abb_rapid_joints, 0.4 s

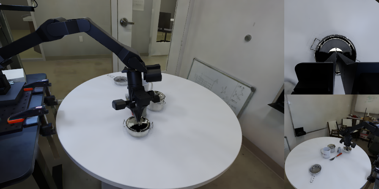R joints -14 155 120 -48 21 70, 489 -188 62, 2 -38 -93, -100 -8 2, 1. Camera 313 -634 465, 33 79 -51, 94 -34 7
MoveAbsJ [-14.3,154.7,119.6,-48.3,21.1,69.6], vmax, fine, tool0;
g_MoveTo 1.1;

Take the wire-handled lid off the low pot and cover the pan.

MoveAbsJ [-9.5,142.5,110.7,-49.1,20.3,62.8], vmax, fine, tool0;
g_MoveTo 0.0;
